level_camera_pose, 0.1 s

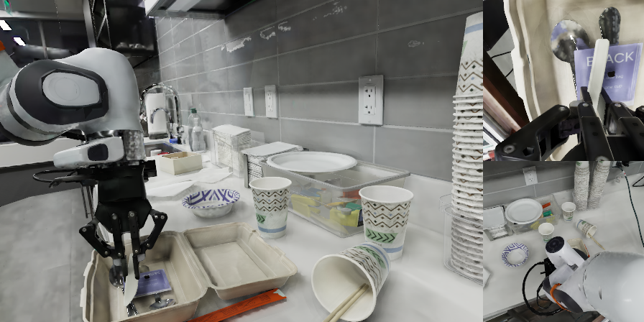R -192 266 453, 6 97 -24, 96 1 28, 13. Camera 307, -1 21 98, 100 7 0
R452567363506597476596501528013

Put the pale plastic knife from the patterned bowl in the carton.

R454567364508596473596500529003
